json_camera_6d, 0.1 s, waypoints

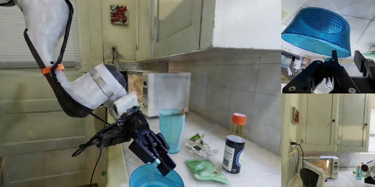R 67 182 352, 58 64 -50, 59 10 80, 36. Camera 289, 0 -98 -18
{"arm": {"position": [0.067, 0.182, 0.352], "rotation": [-0.560, 0.764, 0.321, 0.590, 0.096, 0.802], "gripper": 0.036}}

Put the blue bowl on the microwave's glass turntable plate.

{"arm": {"position": [0.072, 0.188, 0.354], "rotation": [-0.538, 0.772, 0.339, 0.600, 0.069, 0.797], "gripper": 0.000}}
